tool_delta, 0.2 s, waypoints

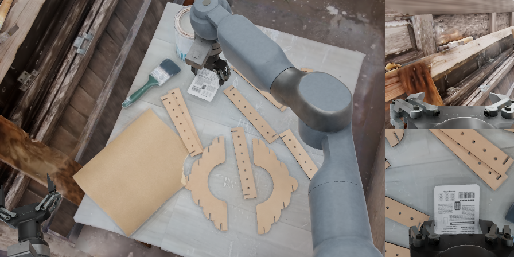R 44 1189 629, 1 100 0, -89 1 45, 73. L -390 1075 308, -29 28 92, 96 3 29, 103. Camera 1215, 0 93 37, 100 0 0

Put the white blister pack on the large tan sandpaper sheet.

R499505472498500500489
